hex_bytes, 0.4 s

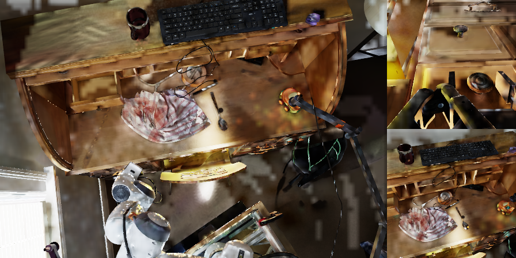R -320 1496 128, -12 93 34, -98 -5 -20, 55. Camera 1385, 0 98 22, 100 0 0

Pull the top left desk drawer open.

7FF8037FA800800800624
